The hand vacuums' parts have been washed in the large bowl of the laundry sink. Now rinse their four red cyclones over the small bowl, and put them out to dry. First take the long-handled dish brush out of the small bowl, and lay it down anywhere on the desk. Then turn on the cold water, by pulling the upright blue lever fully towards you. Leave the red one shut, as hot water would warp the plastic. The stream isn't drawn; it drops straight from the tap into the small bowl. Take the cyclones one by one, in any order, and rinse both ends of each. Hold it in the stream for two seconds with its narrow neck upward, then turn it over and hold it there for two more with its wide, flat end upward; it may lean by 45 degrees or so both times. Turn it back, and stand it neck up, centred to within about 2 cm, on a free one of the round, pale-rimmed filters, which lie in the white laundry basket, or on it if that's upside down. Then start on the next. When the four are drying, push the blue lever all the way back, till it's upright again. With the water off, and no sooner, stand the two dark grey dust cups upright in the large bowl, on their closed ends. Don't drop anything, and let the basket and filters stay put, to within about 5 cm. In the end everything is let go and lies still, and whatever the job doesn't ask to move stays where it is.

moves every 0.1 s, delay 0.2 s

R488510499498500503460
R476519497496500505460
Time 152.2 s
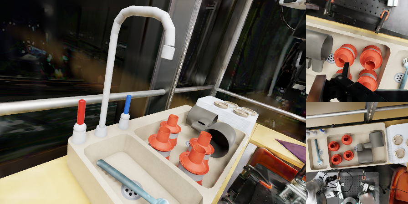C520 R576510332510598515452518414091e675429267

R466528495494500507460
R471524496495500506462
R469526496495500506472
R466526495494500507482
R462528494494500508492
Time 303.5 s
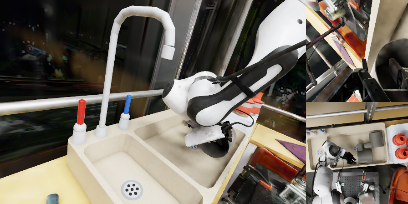C520 R594572381586549514450574545040e599454316

R499502502
R508505507502498499500
R515507510503496497500
R516507509503496497500
R519507508504496497500
R518506507504496497500
R517504507505497498500
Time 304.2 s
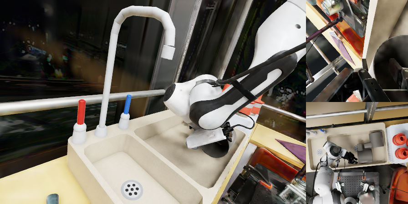C520 R597574385586547518450575543040e599455317

R514502505504498498500
R513501505504498499500
R512500505504498499500
R512500505504498499500
R512500504504498498500
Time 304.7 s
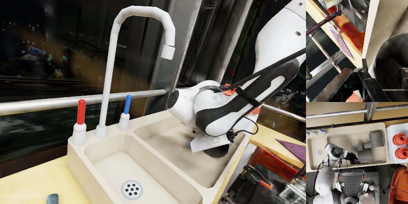C520 R600576387587544523450575543040e599455317

R512500504504498498500
R510500502504499499500
R507500501503499500500
R505499500
R504498500
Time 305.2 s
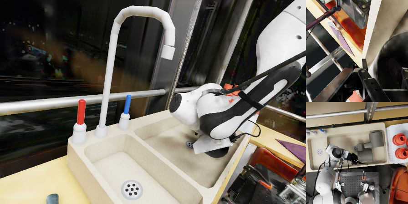C520 R603576389587543526450575543040e599455317

R504498499
R505497499
R504497499
R502497499
R501498498
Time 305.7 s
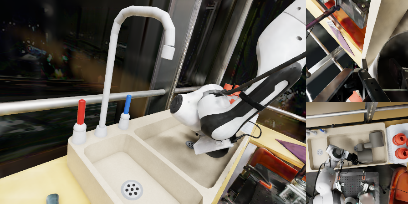C520 R604577389587542527450575544040e599455317

R500498499
R500498499
R500498500
hold
hold
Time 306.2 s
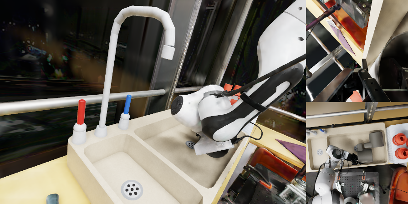C520 R604576389587542527450574545040e599455316

hold
hold
hold
hold
R500501500500500499460
R500501500500500499460
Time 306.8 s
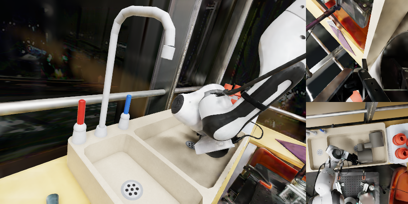C520 R604576389586542527450574545040e599454316

R500501500500500499464
R500501500500500499474
R500501500500500499484
R500501500500500500493
R500501499500501500493
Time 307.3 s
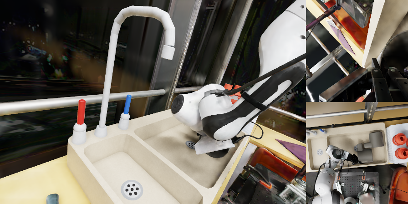C520 R604576389586542528450574545007e600453316

R500501499500501500493
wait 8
R494491493496500503493
R489481486492500507493
R481473477485500512493
R476465471480499516493
R476462468478498519493
R479462468477497520493
R482467471478496520493
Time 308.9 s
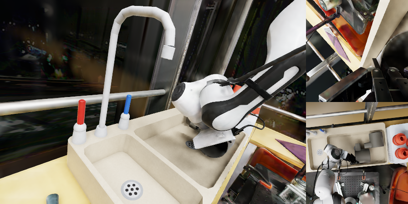C520 R598572384583553521444574538007e604449315

R485472474478496521494
R488478478478496520494
R490482481478496520494
R492486486479496520494
R494488489480496521494
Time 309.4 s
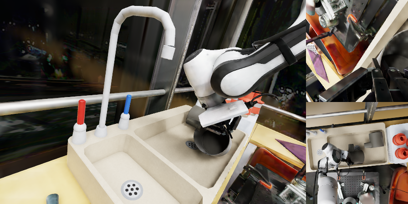C520 R590563374568574503427566518007e617438313

R497491493480496521494
R499492496480497521494
R502495499480497520494
R503497503480497520494
R505499507480496521494
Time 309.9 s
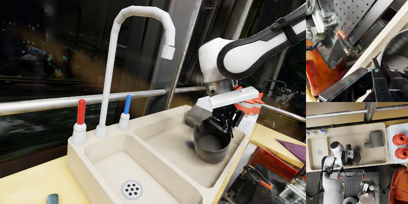C520 R588561371546586479412548501007e626434315

R506500511481497521494
R508502517481497520494
R510505521481497520494
R511508523481497518494
R511509524481497517494
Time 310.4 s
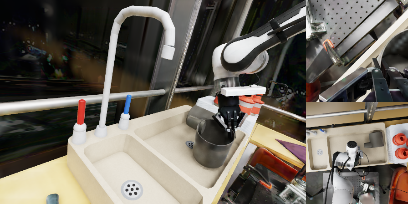C520 R592563373527587459404526492007e629435320

R506507519487497512494
R504507517489497510494
R501507514491497508494
R500505512492497507494
R500502510495498505494
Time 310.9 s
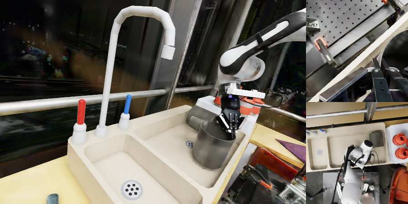C520 R597567379512581443401507489007e629440330

R499502508497498504494
R499502506498498503494
R498501505499498502494
R498502505
R498503505
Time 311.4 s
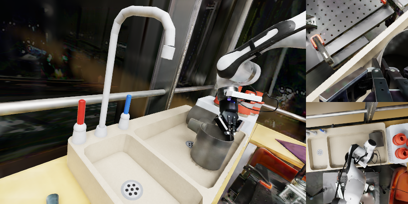C520 R597571380508578438401502489007e628444334

R498503505
R498501505
R498500505
R498500505
R498500505
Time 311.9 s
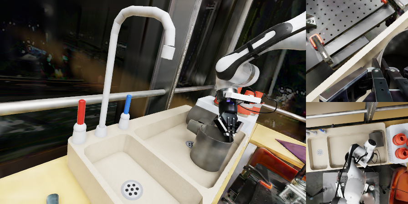C520 R597572380509578438401502488007e628445335

R498500505
R499500505
R499500504
R500500503
hold
hold
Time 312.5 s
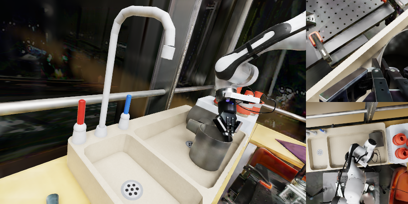C520 R597572381508578438401500487007e627445336

hold
hold
hold
R500499499500500500533
R500499499500500500533
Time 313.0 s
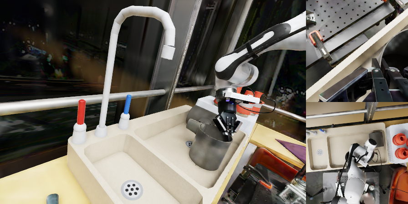C520 R597572382508578438401500487007e627445336

R500499499500500500531
R500499499500500500521
R500500498499500500512
hold
hold
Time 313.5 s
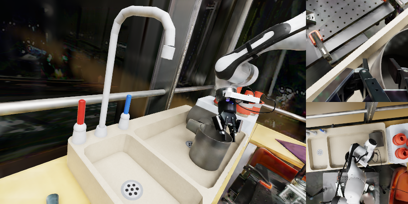C520 R597572382508578438401500487039e627445336

hold
hold
hold
hold
hold
hold
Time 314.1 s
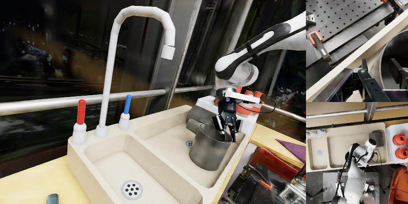C520 R597572381508578438401500487041e627445336

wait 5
R500483505
R499467509
R500453512505502501500
R502444512509505503500
R507452505517512505500
R512463496524518507500
R515477487529523510500
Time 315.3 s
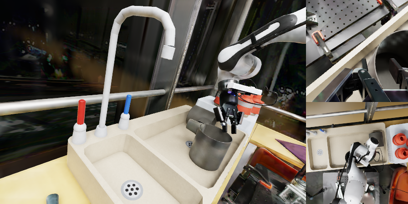C520 R596560387504581442401497490041e632441330

R517485478531525511500
R518487474531526512500
R518488473531526512500
R519487476529528513500
R519487480528529514500
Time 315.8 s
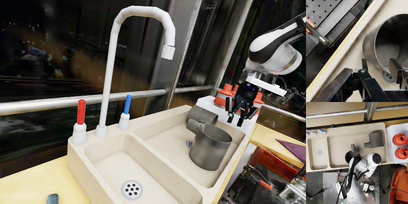C520 R600555389483595473402486511041e646428312

R521487488525531515500
R522488495522532516500
R524488506516534517500
R525489514512534517500
R527491525506533518500
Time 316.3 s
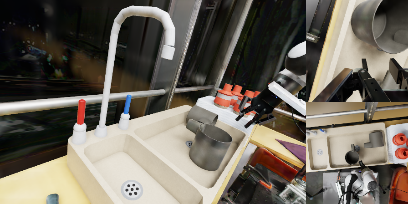C520 R606552389464592514416461538041e661424293

R527493532502532519500
R526496540498531519500
R524496548497531520500
R521502554496530519500
R518509557496529518500
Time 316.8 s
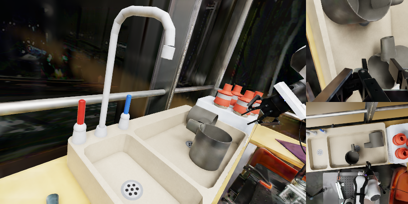C520 R615549399452580536453442567041e667425295

R516518560497529516500
R514527561498529514500
R510537562500528512500
R508546562500527511500
R507555562502527510500
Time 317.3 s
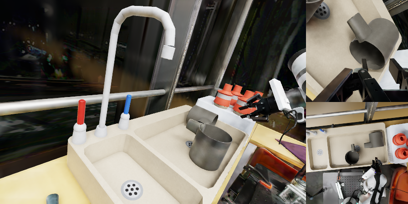C520 R620550421448564556505437577041e653428309

R507561562502528509500
R505566560502528509500
R503569559502527510500
R502556540500519506500
R504541522498511503500
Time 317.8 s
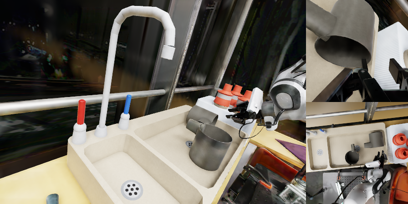C520 R620564445461550577543436563041e628439326

R505525508496506502500
R506512501496504502500
R506506497496504503500
R505506494496503503500
R504506493496503502500
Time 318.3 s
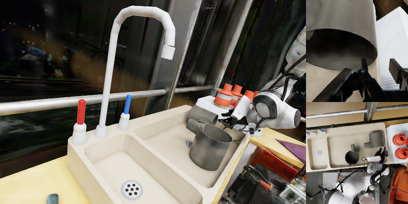C520 R620573452466549581548435559041e617450334

R502505493497502501500
R500502494
R499499496
R499498497
R500497498
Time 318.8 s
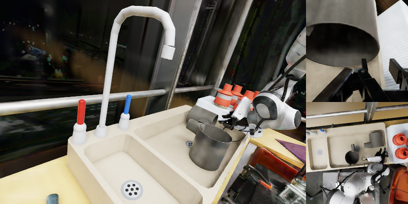C520 R621576451467550580551438560041e618450335

R500498498
R501499498
R501500498
hold
hold
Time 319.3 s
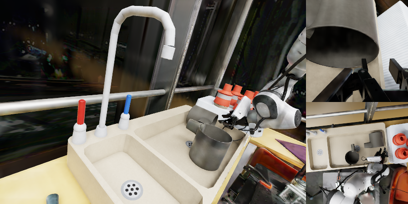C520 R621575451468550580551438560041e618450334

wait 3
R494502508501498501500
R489505515502497502500
R488506516502497502500
R488508520502497502500
R488511520502497501500
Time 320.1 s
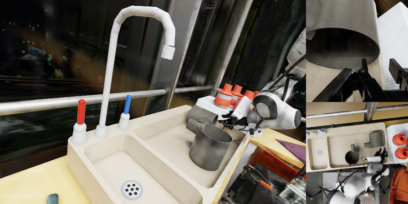C520 R620575451466550580552439560041e618450335

R488513520502497501500
R490514517
R492514516
R492513515500498501500
R492512516
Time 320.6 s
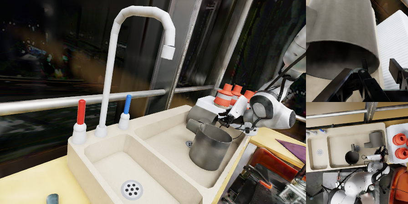C520 R616574455463547581551438559041e618452337

R491512516500498502500
R491513516
R493513513
R495513510
R496513508
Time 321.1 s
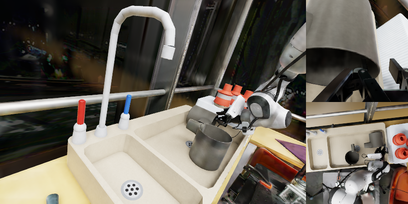C520 R614575458462545581551437559041e618454338

R496512507
R496512507
R496511507
R497511506
R498509504
